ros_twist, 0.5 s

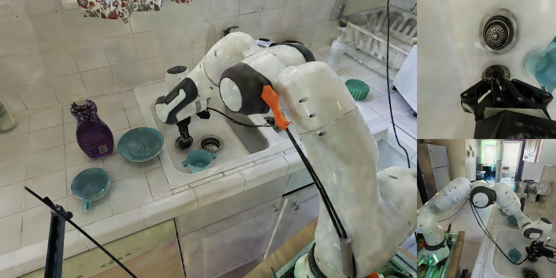R 693 2 -157, 0 -1 -100, -95 33 0, 11. Camera -20 378 659, 58 -41 -71, -58 -81 0

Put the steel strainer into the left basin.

twist: {linear: {x: 0.001, y: 0.001, z: 0.001}, angular: {x: -0.01, y: 0.01, z: 0.01}}
gripper: {position: 0.030}
